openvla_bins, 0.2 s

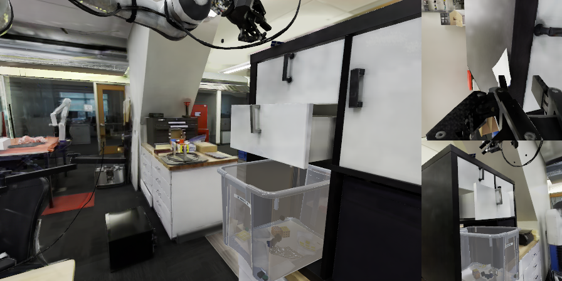R 177 -346 655, 79 26 56, -29 96 -3, 36. Camera 542, 2 -99 -15

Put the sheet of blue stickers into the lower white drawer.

128 129 129 128 127 129 105
